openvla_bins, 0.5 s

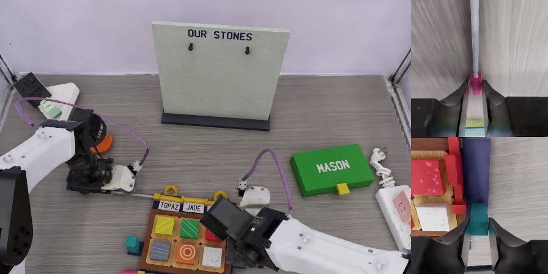R 79 251 806, 3 19 98, 99 11 -5, 22. L -290 125 922, 6 54 84, -13 84 -53, 14. Camera 861, 1 -54 -84

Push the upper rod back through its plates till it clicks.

128 128 128 128 128 128 0 129 128 128 128 128 128 0
